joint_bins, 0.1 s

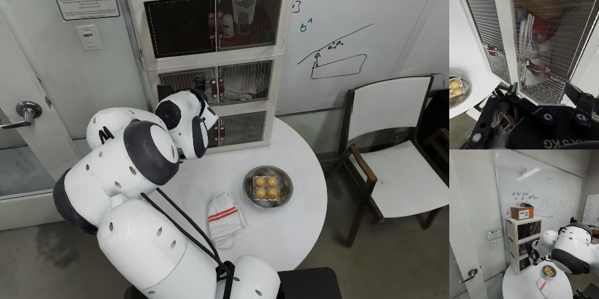R joints 53 42 -48 -125 22 197 100, 711 1 486, 71 -31 -63, 66 0 75, 87. Camera -118 18 1389, 56 -5 -83, -9 -100 0

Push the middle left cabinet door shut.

129 127 128 126 129 129 127 255
